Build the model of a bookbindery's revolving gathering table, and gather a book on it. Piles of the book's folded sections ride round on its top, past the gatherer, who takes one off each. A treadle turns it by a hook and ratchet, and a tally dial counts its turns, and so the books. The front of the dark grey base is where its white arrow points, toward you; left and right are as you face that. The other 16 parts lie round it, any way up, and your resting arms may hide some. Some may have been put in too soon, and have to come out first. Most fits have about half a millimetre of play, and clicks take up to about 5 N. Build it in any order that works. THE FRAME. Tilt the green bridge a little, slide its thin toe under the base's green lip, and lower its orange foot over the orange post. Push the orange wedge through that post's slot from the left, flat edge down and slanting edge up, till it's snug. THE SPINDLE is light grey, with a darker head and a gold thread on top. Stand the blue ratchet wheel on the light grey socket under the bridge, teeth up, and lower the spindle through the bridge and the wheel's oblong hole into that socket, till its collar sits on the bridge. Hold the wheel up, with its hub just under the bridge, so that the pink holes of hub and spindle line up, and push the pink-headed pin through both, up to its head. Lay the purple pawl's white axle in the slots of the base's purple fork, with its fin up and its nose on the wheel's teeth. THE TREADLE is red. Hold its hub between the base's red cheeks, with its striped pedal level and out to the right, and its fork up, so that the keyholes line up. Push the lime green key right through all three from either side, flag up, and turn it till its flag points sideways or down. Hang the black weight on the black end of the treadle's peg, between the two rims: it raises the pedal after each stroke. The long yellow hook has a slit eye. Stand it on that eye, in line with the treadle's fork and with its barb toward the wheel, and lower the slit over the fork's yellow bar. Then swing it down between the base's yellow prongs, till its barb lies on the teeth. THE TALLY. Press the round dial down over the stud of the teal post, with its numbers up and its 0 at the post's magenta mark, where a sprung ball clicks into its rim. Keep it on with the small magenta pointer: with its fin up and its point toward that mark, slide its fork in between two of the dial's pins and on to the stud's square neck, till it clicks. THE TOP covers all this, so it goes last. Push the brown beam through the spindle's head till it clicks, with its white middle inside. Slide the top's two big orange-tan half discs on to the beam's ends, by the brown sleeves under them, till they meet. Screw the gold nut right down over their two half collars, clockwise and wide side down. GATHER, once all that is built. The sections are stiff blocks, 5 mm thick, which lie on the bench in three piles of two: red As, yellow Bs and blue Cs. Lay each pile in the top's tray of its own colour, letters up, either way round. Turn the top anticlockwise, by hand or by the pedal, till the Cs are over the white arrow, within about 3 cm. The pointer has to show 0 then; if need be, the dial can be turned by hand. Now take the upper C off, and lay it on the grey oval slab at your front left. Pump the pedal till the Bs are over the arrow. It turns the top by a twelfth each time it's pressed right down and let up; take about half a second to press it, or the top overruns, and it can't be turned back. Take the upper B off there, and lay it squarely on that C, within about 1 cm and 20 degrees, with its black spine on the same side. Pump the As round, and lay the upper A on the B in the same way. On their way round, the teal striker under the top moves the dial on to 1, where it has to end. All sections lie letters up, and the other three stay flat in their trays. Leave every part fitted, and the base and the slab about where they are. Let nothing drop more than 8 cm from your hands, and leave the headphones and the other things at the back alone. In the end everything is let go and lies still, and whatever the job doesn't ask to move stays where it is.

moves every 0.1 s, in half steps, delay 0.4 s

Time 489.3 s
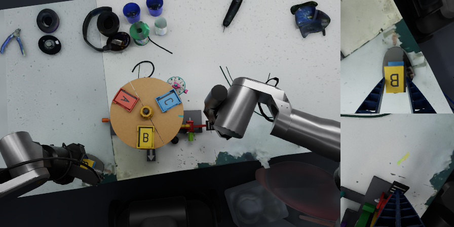C580 R540700275498600500552501415000e594608244 L432707242513599494464499407039e382599214

L500504500500500502500
L500510500502500504500
L500512498
L500510496502500502500
L498510498
L502508496
L500508496500500502500
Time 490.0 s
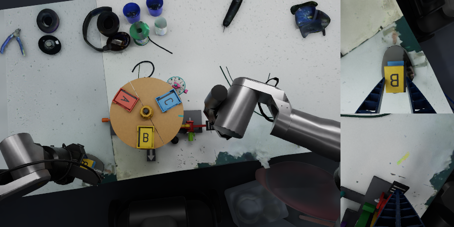C580 R540700275498600500552501415000e594608244 L431708243512599496465500406039e382600214

L500510498
L498510496502500502500
L498510498
L500508496
L500508498
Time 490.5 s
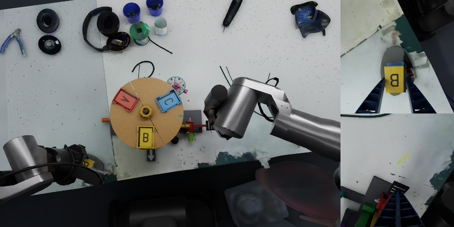C580 R540700275498600500552501415000e594608244 L431710242510599497465501406039e383601214

L500510498
L500510498
L500508498
L500504498
L500504498
